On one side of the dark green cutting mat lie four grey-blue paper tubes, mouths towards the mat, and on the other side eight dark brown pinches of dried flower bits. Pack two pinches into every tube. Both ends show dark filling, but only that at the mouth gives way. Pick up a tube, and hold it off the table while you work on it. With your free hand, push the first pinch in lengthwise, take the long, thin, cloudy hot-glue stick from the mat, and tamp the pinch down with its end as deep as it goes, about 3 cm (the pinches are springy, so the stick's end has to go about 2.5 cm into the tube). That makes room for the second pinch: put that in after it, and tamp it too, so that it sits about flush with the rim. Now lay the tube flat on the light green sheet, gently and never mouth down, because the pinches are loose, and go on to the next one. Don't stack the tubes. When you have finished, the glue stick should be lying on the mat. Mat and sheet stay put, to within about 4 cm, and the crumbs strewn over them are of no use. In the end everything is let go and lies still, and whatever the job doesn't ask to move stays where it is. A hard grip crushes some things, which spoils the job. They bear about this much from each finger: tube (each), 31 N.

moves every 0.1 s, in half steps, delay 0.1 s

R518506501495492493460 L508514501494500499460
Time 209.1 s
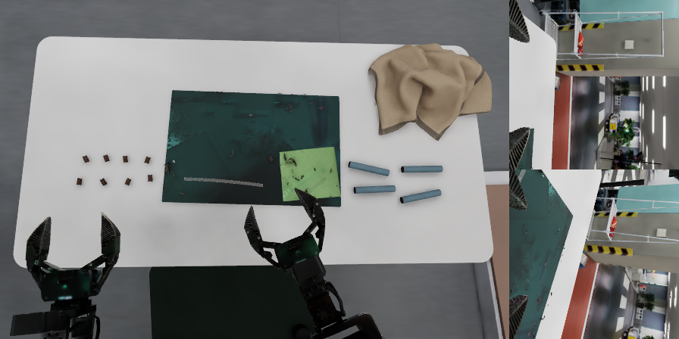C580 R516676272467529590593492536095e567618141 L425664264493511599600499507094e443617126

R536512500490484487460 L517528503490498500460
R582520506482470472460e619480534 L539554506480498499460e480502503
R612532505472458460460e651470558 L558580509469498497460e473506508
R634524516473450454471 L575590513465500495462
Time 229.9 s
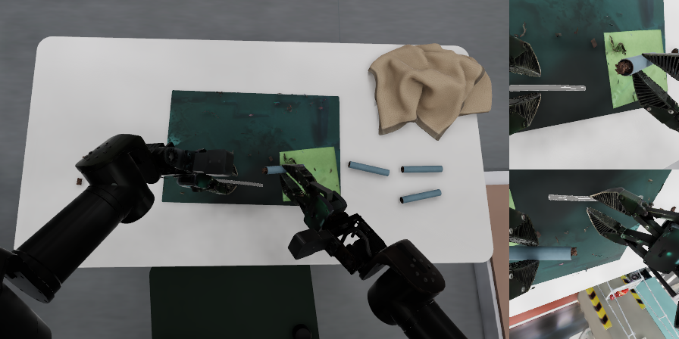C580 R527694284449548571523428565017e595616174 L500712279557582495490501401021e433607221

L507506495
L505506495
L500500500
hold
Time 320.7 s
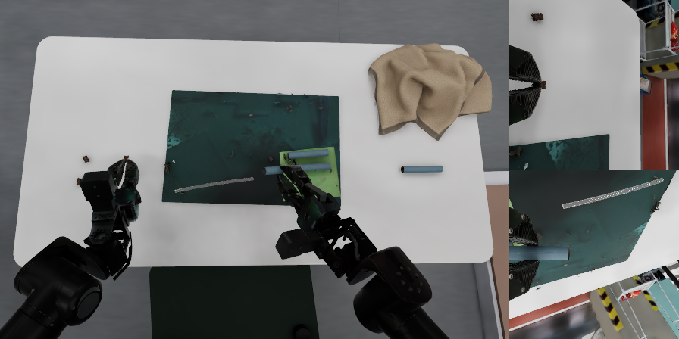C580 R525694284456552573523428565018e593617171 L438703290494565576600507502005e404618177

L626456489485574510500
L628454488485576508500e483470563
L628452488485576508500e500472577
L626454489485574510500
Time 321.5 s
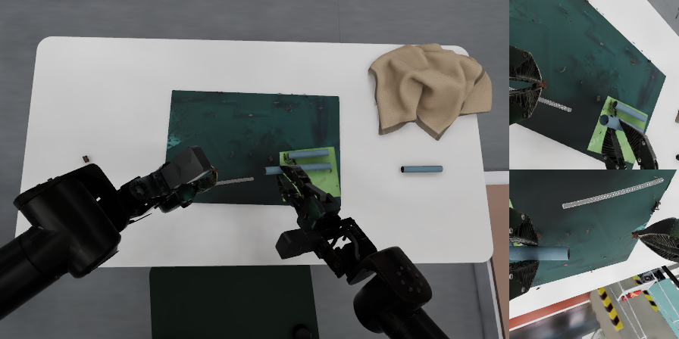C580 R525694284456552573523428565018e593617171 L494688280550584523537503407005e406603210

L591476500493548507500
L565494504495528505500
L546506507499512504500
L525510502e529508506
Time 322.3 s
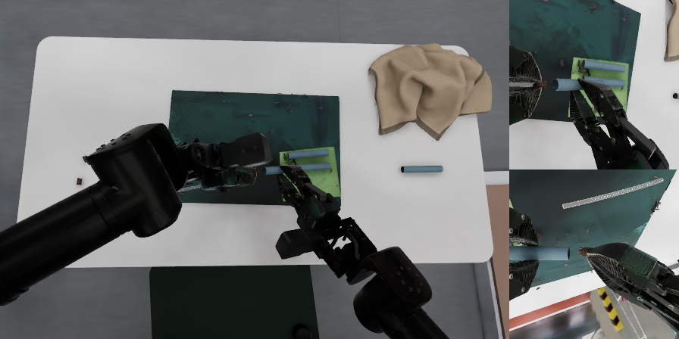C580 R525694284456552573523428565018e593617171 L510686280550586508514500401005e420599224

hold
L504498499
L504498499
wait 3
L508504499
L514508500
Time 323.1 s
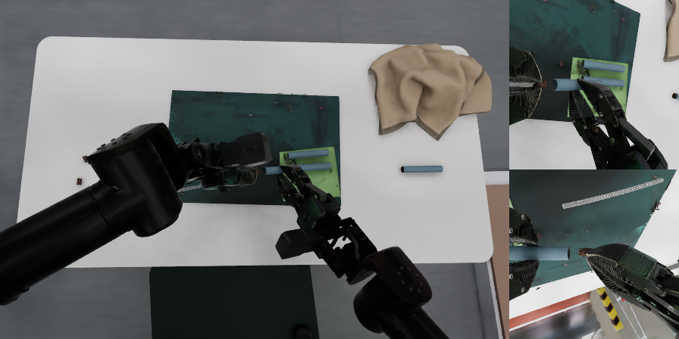C580 R525694284456552573523428565018e593617171 L511686280550586507514500401005e422599224

L520510501
L520510501
L518510499
L514510500
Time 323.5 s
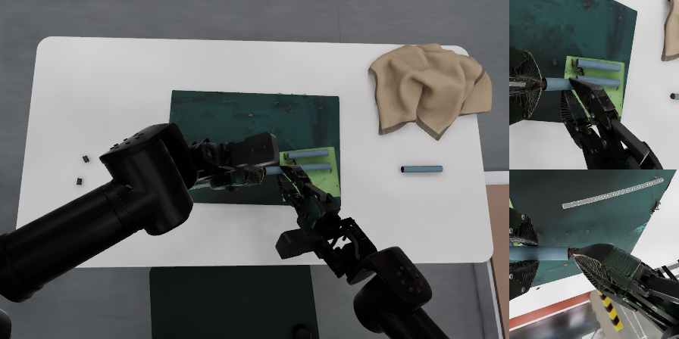C580 R525694284456552573523428565018e593617171 L515688281551586507514500401005e425600224

L506506501
hold
hold
hold
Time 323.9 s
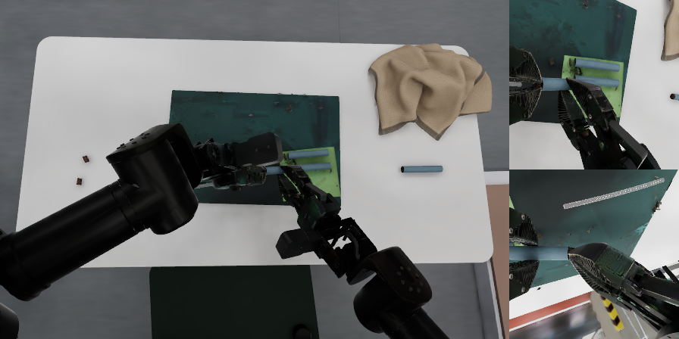C580 R525694284456552573523428565018e593617171 L516689281550586507515500401005e426600225

L500500498500500500517
L500500498500500500517
L500500498500500500513
L500500498500500500506
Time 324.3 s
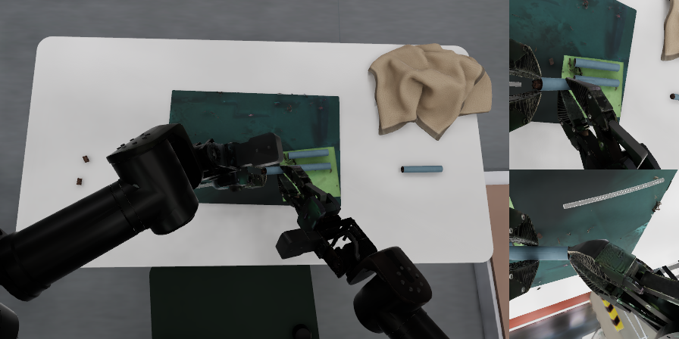C580 R525694284456552573523428565018e593617171 L516689281550586507514500401017e426600225

L494498499
L490496500
L473492498
L461488496
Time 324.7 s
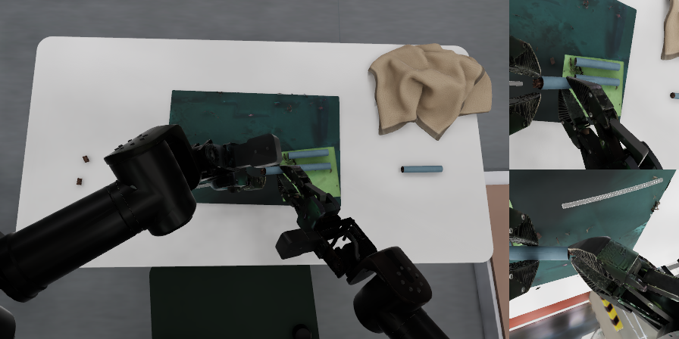C580 R525694284456552573523428565018e593617171 L515688280551586507514500401021e424600224

L445498496499500496500
L441508495501500492500
L434542494502498488500
L440562493503498479500
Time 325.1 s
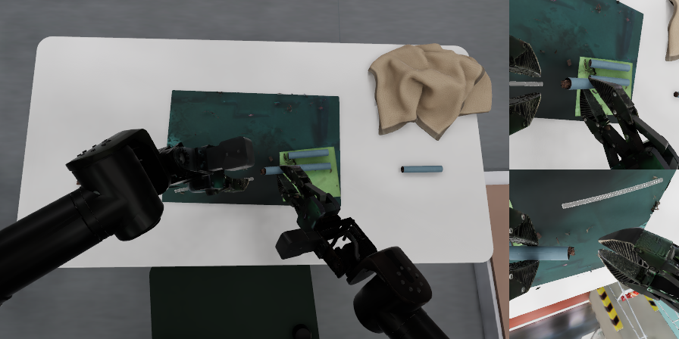C580 R525694284456552573523428565018e593617171 L504689280557582509513501401021e415601219

L438580491501498478500
L441582495501498480500
L457562495500496486500
L471542496499496492500
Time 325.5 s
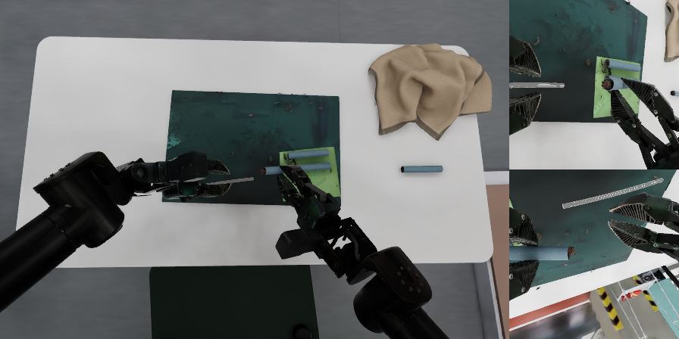C580 R525694284456552573523428565018e593617171 L495702278568573510513501401021e411606212

L492516499
L496506503
hold
hold
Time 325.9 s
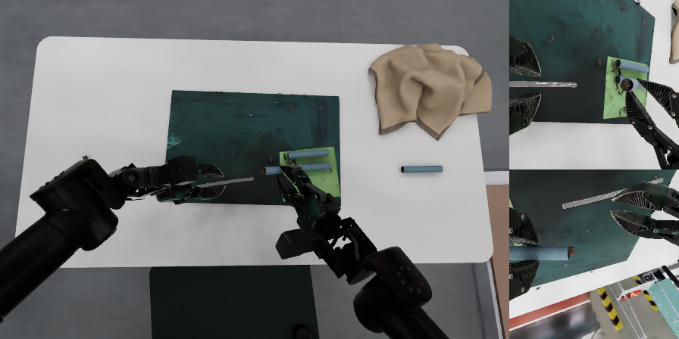C580 R525694284456552573523428565018e593617171 L493706278569571510514500401021e413608211

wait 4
L502508500
L506516499500502500500
L510526498
L510534498
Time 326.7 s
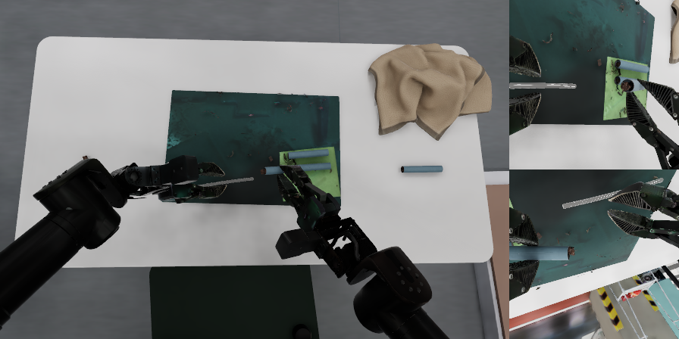C580 R525694284456552573523428565018e593617171 L494708279570571510514501401021e416609212

L507530495
L503520495
L502510498
L499504496
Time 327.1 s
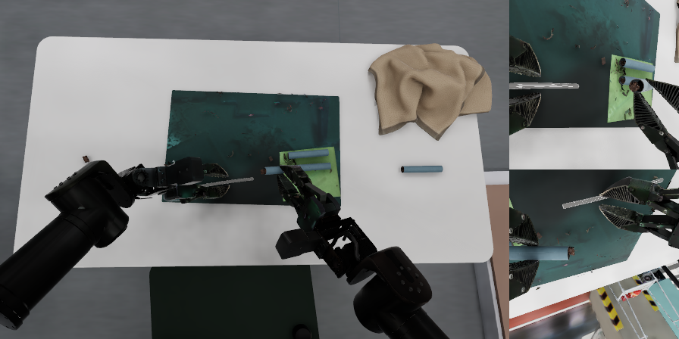C580 R525694284456552573523428565018e593617171 L495712279570571510514500401021e421610212

L499502496
L497504496
L495504497
hold
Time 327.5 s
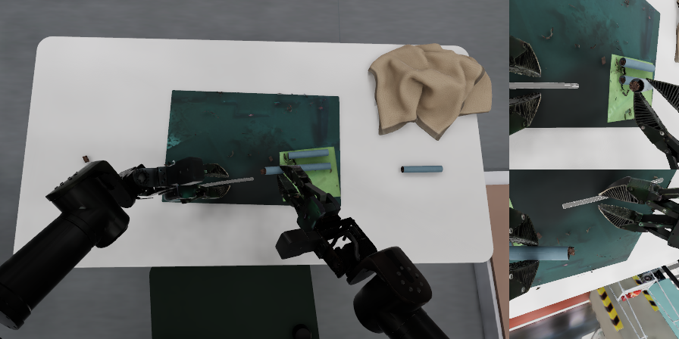C580 R525694284456552573523428565018e593617171 L495712279570571510514500401021e421611212

hold
hold
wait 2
L500500500500502500478
L500500500500502500478
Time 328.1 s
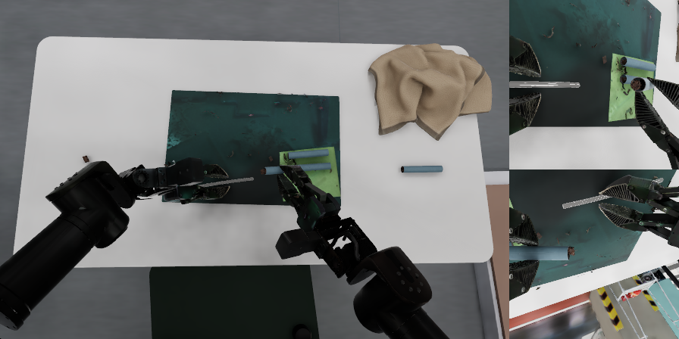C580 R525694284456552573523428565018e593617171 L495712278570571509513500401018e421611212

L502500502500500500486
L502500500500500500494
L502500502500500500494
L502500500500500500494
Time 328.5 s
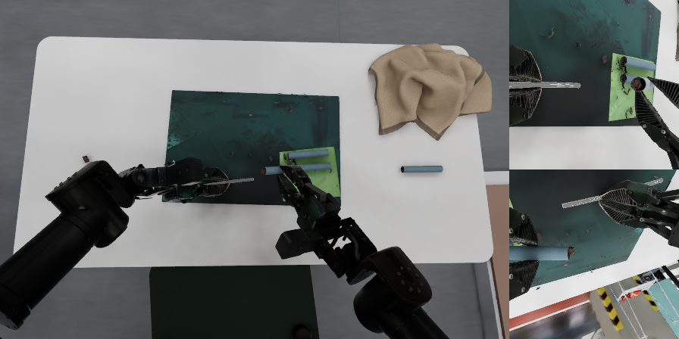C580 R525694284456552573523428565018e593617171 L495712278570571509513500401006e420610212

L500494500
L500490500
L496470501
L496450503500500502494
L497428505500500512494
